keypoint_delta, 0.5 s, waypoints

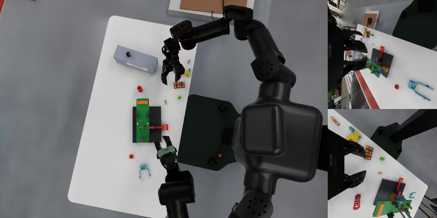R 52 1134 282, 4 86 -50, -94 -15 -32, 54. L -8 1005 -42, -23 82 53, -93 -3 -36, 20. Camera 1193, 1 99 11, 100 -1 0

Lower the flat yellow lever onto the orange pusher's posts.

R510501524522511587577523524 L557529591486504478461485510
